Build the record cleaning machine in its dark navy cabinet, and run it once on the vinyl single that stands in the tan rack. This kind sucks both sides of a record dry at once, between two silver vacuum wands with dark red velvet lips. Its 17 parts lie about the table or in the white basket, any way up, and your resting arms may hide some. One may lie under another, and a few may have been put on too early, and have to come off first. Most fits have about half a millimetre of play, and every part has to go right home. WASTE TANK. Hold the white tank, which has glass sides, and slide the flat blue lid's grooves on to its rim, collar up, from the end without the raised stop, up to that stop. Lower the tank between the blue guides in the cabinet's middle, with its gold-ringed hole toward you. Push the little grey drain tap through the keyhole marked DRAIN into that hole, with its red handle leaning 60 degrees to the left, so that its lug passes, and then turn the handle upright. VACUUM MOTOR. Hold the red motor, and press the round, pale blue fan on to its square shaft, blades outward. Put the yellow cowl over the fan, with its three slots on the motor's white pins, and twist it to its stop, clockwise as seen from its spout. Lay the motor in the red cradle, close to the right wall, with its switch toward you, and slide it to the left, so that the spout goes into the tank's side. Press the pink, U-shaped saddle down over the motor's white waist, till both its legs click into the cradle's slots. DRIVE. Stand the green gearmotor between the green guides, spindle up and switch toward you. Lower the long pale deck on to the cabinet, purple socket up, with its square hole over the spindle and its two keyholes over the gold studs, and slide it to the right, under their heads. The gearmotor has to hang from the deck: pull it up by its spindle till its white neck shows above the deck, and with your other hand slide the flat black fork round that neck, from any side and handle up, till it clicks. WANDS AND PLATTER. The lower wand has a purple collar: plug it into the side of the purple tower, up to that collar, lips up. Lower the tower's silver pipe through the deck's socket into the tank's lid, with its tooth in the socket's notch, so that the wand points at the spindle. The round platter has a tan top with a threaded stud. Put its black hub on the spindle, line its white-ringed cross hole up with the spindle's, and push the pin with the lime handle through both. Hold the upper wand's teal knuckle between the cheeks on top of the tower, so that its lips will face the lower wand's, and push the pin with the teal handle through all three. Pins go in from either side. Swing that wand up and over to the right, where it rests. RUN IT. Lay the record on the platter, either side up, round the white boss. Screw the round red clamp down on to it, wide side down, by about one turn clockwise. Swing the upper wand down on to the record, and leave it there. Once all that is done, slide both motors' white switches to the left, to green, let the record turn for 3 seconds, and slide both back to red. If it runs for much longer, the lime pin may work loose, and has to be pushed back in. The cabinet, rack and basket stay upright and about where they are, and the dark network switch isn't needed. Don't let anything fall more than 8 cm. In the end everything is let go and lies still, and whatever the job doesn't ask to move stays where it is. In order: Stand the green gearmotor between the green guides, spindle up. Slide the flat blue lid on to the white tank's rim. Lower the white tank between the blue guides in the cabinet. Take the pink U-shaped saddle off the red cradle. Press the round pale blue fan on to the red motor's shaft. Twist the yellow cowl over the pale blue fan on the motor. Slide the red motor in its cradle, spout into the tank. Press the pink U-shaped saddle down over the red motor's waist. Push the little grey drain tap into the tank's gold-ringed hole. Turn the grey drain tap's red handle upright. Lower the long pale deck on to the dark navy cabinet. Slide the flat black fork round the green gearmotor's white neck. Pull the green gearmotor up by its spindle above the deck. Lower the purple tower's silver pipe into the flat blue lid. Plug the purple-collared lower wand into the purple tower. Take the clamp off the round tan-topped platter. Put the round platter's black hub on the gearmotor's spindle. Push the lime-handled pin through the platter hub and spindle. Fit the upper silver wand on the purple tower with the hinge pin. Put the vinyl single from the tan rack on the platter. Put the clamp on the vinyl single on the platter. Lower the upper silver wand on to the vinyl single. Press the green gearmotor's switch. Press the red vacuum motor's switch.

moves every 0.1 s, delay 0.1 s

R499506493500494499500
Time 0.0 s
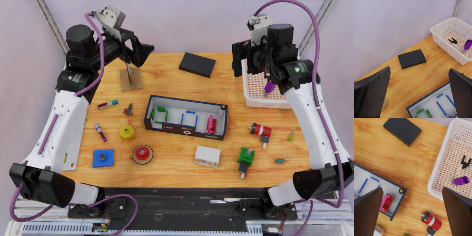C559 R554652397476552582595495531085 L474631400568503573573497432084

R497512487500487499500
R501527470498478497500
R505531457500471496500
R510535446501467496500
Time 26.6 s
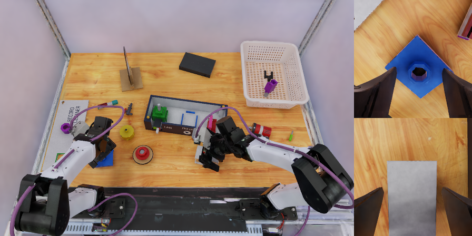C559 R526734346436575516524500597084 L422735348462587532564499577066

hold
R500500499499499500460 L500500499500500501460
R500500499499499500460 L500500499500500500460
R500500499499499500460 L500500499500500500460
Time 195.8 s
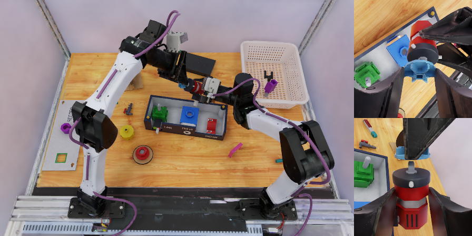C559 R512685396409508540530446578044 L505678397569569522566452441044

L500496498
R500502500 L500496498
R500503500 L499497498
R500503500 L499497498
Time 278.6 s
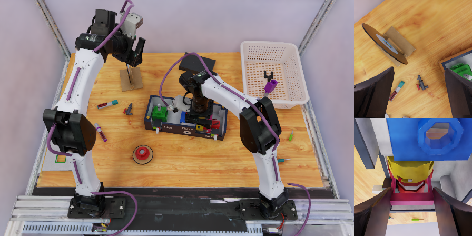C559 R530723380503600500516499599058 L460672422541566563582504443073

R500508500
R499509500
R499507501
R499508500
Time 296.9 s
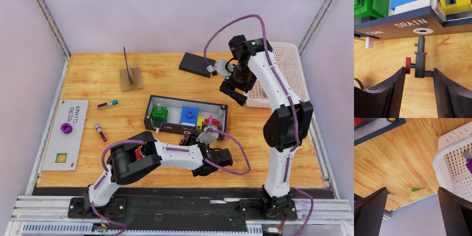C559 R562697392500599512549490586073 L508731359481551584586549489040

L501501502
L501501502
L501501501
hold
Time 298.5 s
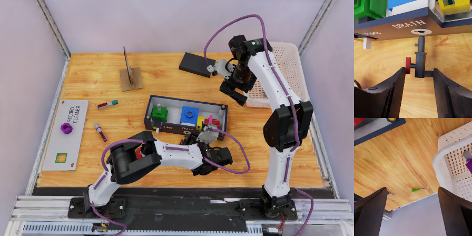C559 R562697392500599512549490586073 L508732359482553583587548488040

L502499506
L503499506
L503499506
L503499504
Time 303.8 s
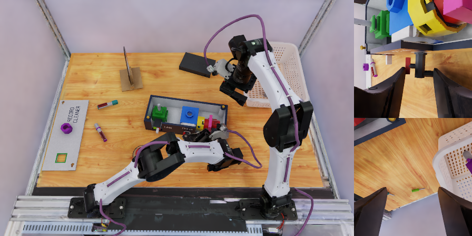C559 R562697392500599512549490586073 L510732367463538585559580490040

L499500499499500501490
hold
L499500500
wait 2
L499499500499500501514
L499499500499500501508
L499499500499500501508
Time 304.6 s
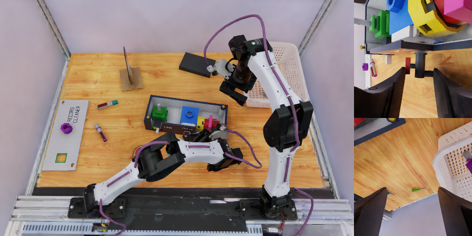C559 R562697392500599512549490586073 L511732367463538585560580491045

L498499498
L497499497499501503500
L497499496499501503500
L497499496499501503500
L497499496499501503500
L497499497499501503500
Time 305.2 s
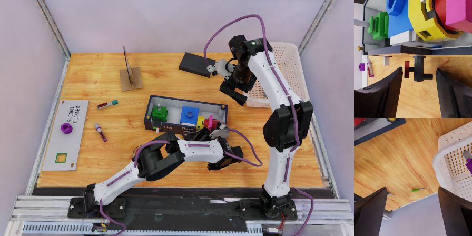C559 R562697392500599512549490586073 L511732368463538585561578492048

L496499498
L497500498
L498500498
L498500498
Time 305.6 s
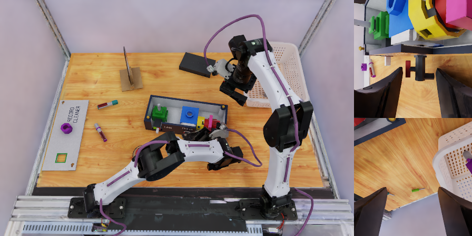C559 R562697392500599512549490586073 L510732368463538585560579491048

hold
hold
L501498499
L501498500
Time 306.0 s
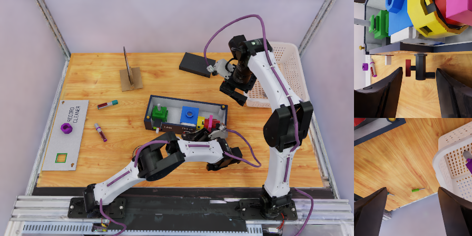C559 R562697392500599512549490586073 L510733367463538585559580490048

L501498500
R508497503503503500500 L501496494500499499500
R516495506506505500500 L502495489499499499500
R533489508510510501500 L504490484497497496500
R549482508514515501500 L508485482496495490500
R552475506515515501500 L508476487494492480500
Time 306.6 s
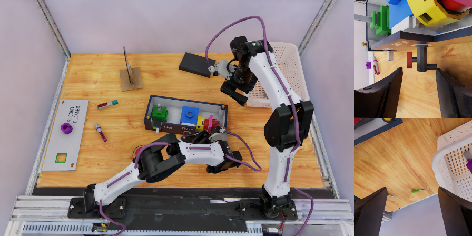C559 R565698393501599512552489585073 L509732364462539584557581488048

R545472504515513501500 L506469492492489473500
R525478502511508500500 L505459498490487464500
R510488501506503500500 L506451501489486458500
R504493500503502500500 L505461506490488456500
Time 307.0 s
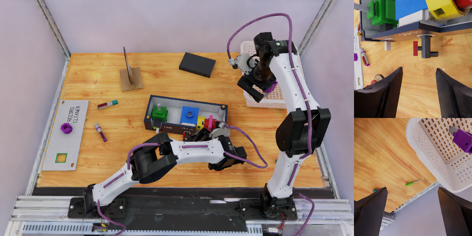C559 R578693394502597522563481576073 L511724360466553578573567486048

R503494500503501500500 L509473508491491454500
R503494500503501500500 L511489506492494455500
R503494500503501500500 L516496505492497454500
R503494500503501500500 L519495506493498453500
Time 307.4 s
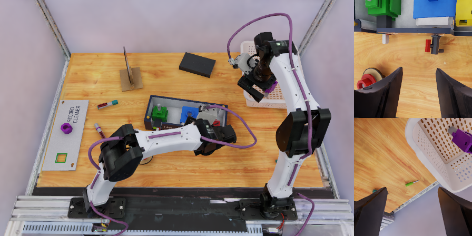C559 R578693394502597523563481575073 L508715360482570569593535489048

R502494500 L520491508494499451500
R501494500 L520486510495499450500
R501496500 L521483511496500449500
L521485512499501453500
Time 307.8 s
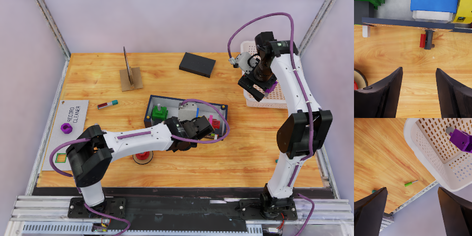C559 R578692394502597525563479575073 L504716359506578563600499492048

L520487512501501456500
R500502500 L521493512503502463500
L520496513505502468500
L521496514506503472500
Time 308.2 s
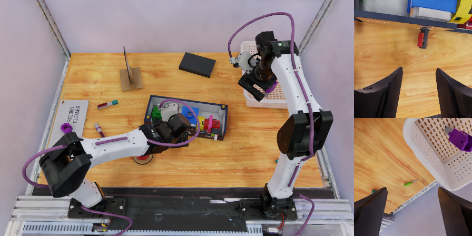C559 R578691394502597526563479575073 L502719359529574560595469493048

L520495514507503474500
L519492514507503475500
L518489514508502476500
L516489514507502477500
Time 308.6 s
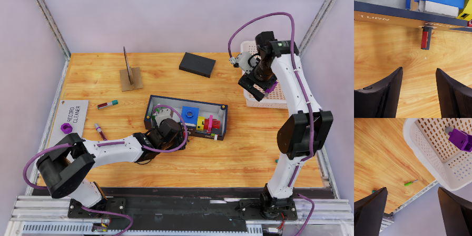C559 R578691394502597526563479575073 L501726359540570560590457491048

L515490513507502479500
L512492512505501483500
L510495511504501487500
L510493510503500490500
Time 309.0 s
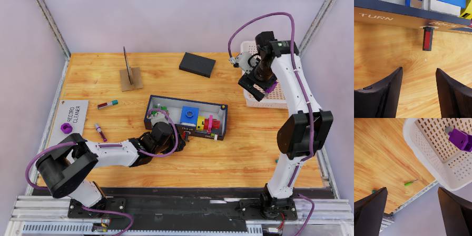C559 R578691394502597526563479575073 L501729359548564561585448489048

L510492510503500491500
L510490510503500492500
L510490510503500492500
L509491509502499493500
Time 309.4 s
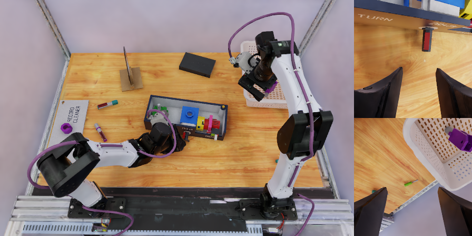C559 R578691394502597526563479575073 L502729359549562561583446488048

L508492509502499493500
L508493508502499494500
L507492507502500495500
L506493504502500496500
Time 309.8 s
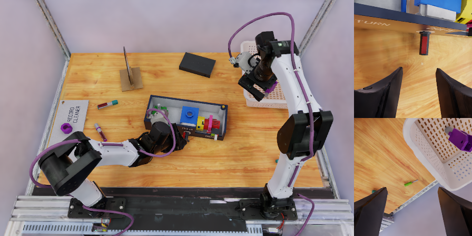C559 R578691394502597526563479575073 L502729360551561561582444488048

L504494503
L502496502
hold
hold
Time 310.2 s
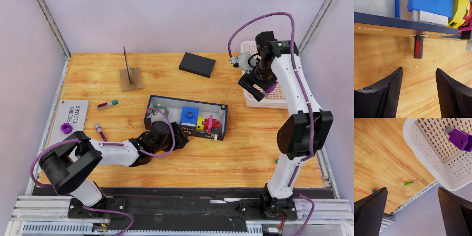C559 R578691394502597526563479575073 L504727361553558562580441487048

hold
L504501505502501499500
L508502510504501497500
L510506513504501497500
L510508514504502498500
L509504512504502498500
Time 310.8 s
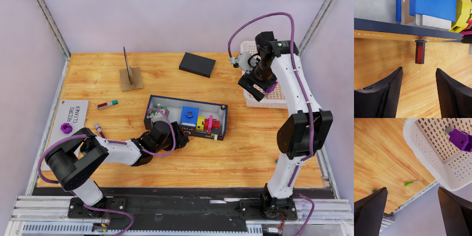C559 R578692394503597525563479575073 L505730363553557563579440487048

L510501512504502498500
L511497512504502499500
L512497512504502499500
L511496512503502500500
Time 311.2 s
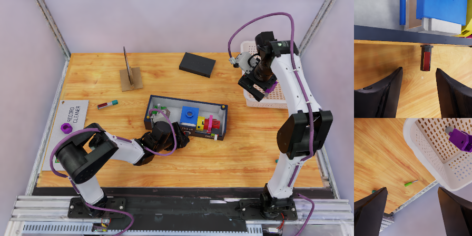C559 R578692394503597525563479575073 L506733365553557563579440488048

L509497511503501500492
L508499510503501501492
L507499509503501501494
L506498507503502501500
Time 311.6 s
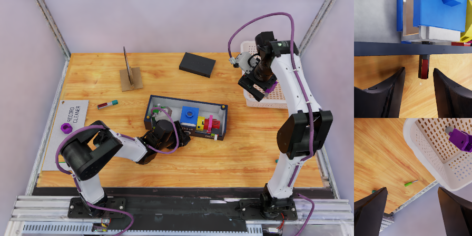C559 R578692394503597525563479575073 L507734367553557563579439488041

L506495506503502500500
L505495505503502500500
L504495505503502500500
L504495505503501501500
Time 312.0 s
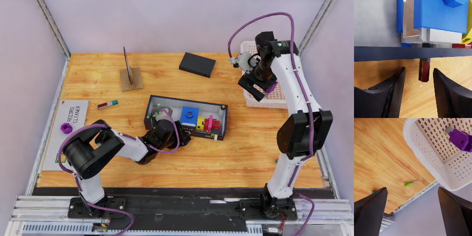C559 R578692394503597525563479575073 L508735368554557563579439488040

L504495505
L503497503
hold
L499503498
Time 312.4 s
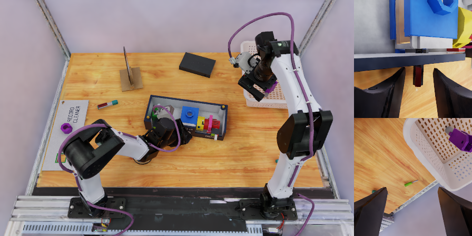C559 R578692394503597525563479575073 L509733369554555563578440485040

L499503498
L499502498
L499502499
L498502499
L498502500
L498502499
L498502500
L498502499
L498502500
L499502499
L499501499
L499502499
L499501499
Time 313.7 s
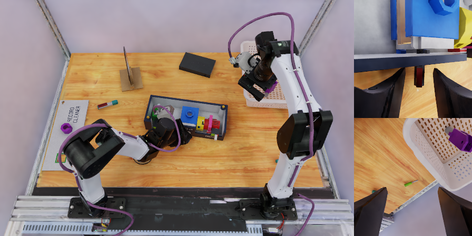C559 R578691394503597525563479575073 L509733369554555564579440485040

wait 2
L499500499500500500460
L500500500500500499460
L500500500500500499472
L499500500500500500487
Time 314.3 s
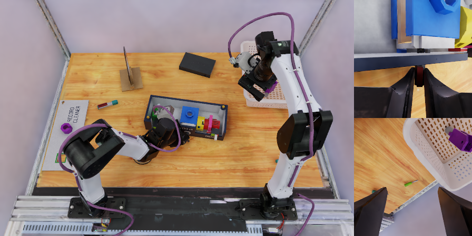C559 R578691394503597525563479575073 L509733369554555563579440485013

L500501499500500500487
L500501499500500500487
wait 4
L499501500501500507490
L499501501502500515490
L499501503503500523490
L499501503504500528490
L498501502504501530490
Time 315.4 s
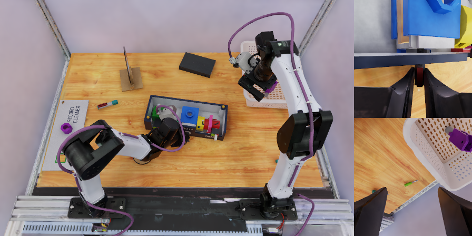C559 R578691394503597525563479575073 L509733369548559565584449485014

L497501501505501531490
L497501501505501531490
L497501501505501531490
L497501502505501531490
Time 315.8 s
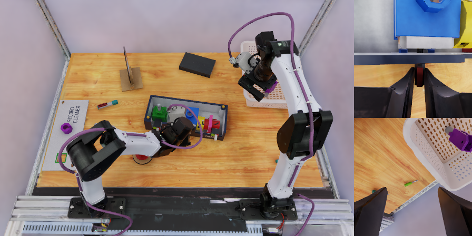C559 R578691394503597525563479575073 L509733369530567568595474484014

L497501502504501530490
L497501502503501522490
L497501501501501514490
L497501501500501507490
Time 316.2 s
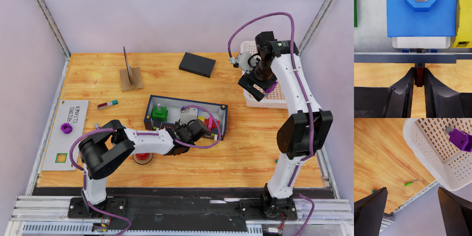C559 R578691394503597525563479575073 L509733369514570570598499482014

L499501501500501505490
L500500500500500500490
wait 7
L500500500500500500516
L500501499500500500516
L498500498500500500515
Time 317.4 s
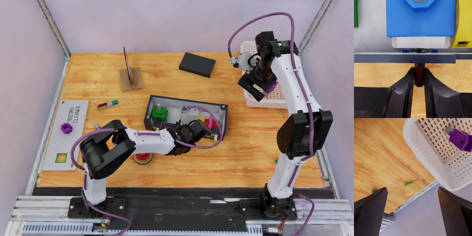C559 R578691394503597525563479575073 L509733369513570571598500482020

L497499497499499501500
L494494491
L492489485499498502500
L488481479499497502516
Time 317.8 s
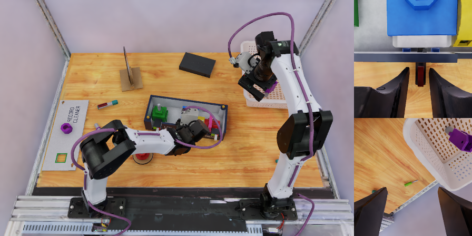C559 R578691394503597525563479575073 L509734368512570570598501482029

L484471476499496501516
L476464482500492500530
L468463490500488499519
L458465496500484501524
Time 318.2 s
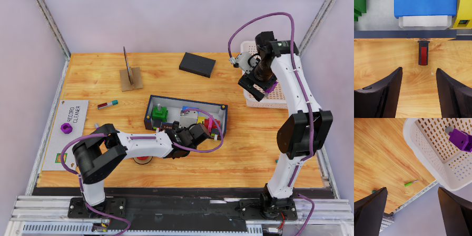C559 R578691394503597525563479575073 L506728363510572569599501484055

L451468499499481502512
L442464502498477503508
L437458505499474502500
L434452507500472501500
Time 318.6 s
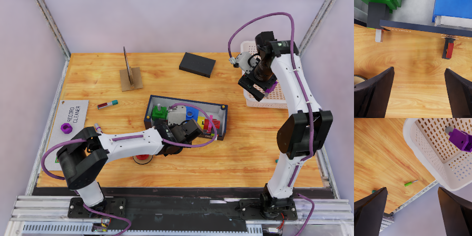C559 R578691394503597525563479575073 L494720362499573568600503499073

L435448509501471499500
L429456510502468498500
L423466511502465498500
L416479510502464500500
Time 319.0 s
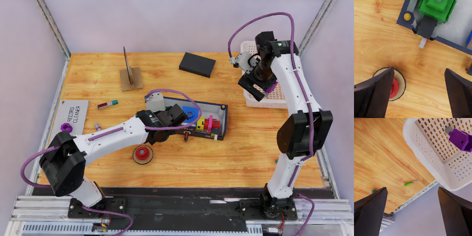C559 R578691394503597525563479575073 L477709366481574565596501526073

L414485509502463500500
L413489508502463501500
L412493506501463501500
L412496505500464502500
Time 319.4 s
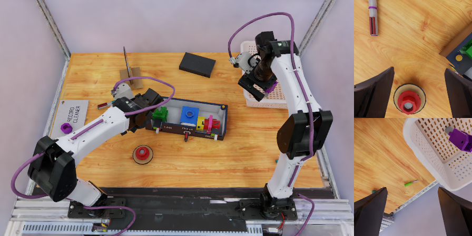C559 R578691394503597525563479575073 L452705372460574555580499560073

L412496504500464502500
L415499506501465501500
L419503508502466501500
L425515511503467502500
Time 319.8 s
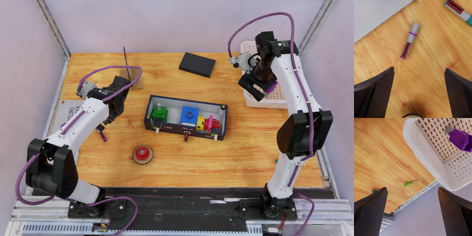C559 R578691394503597525563479575073 L425706374443574536552499585073

L430524515504469502500
L435531516506471503500
L437535515506473503500
L444533511505476503500
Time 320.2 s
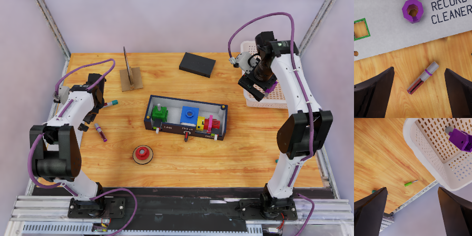C559 R578691394503597525563479575073 L403716377434574514522501597073

L451530507503479503500
L465520504502484503500
L475510503501489503500
L485498506503493504500
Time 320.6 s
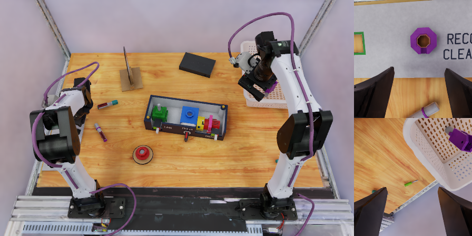C559 R578691394503597525563479575073 L390729377433574499503503600073

L490491507504496504500
L492490506504497504500
L493490504503497504500
L493490503502497503500
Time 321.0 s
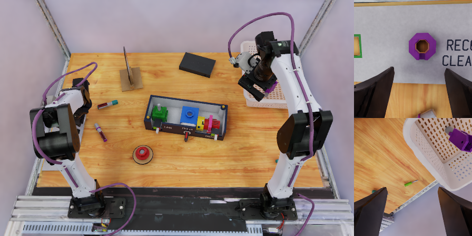C559 R578691394503597525563479575073 L389730378433574499500502600073

L493491502502497503500
L494492501501498503500
L496495499
L498497498
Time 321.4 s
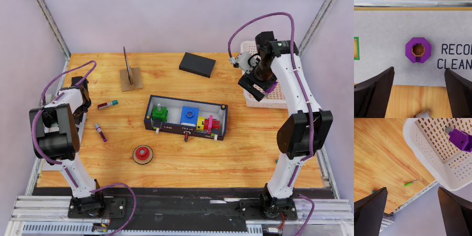C559 R578691394503597525563479575073 L387728379431572499499500600073

L500498499
L501498499
L501499499
hold
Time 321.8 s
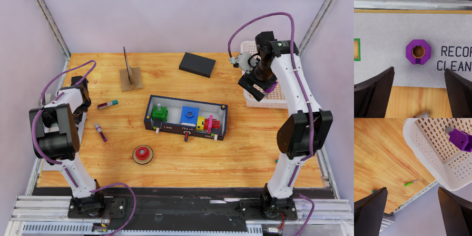C559 R578691394503597525563479575073 L387727379430571499498500600073

hold
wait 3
L495505503502501500500
L489510506503502500500
L489511506503503500500
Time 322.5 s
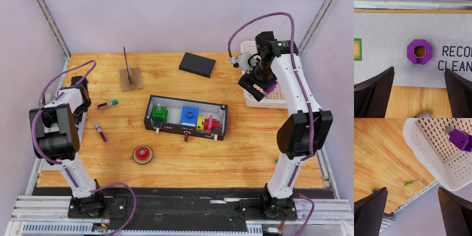C559 R578691394503597525563479575073 L386727379430571499498500600073

L488515502501503500500
L492519498499503499500
L493520497498503499500
L494521497497503498500
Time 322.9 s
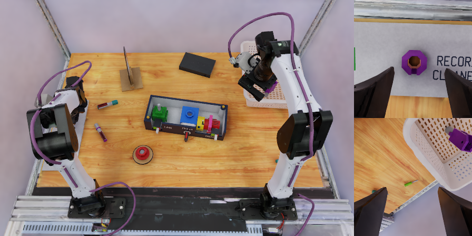C559 R578691394503597525563479575073 L382728380429570501497496600073

L497519496497503498500
L498518495497503498500
L499518494497502497500
L498519493496502497500
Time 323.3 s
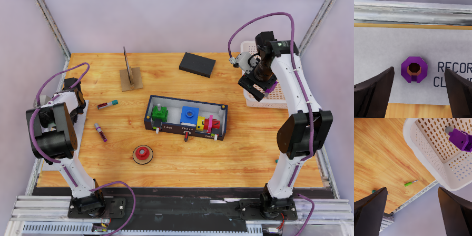C559 R578691394503597525563479575073 L380730380428570501498496600073

L498520492496501497500
L500518493496502497500
L502516494497502497500
L504514495497502497500
